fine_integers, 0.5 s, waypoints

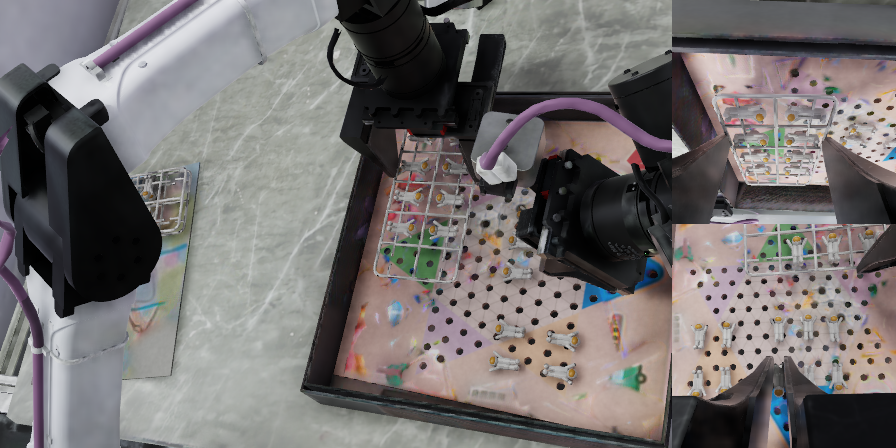R 273 -38 56, 6 85 -53, 100 -8 -2, 10. L 361 75 56, 1 2 -100, -4 -100 -2, 76. Camera 2 -200 718, 36 44 -82, 21 -90 -39
27253,-3791,5647,-16814,-15433,-9149,1045,36071,7487,5633,-31167,651,-150,7618

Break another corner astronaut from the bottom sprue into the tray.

27165,-4051,3435,-16545,-15716,-9175,0,32402,14238,10364,-30792,-6041,-191,3599
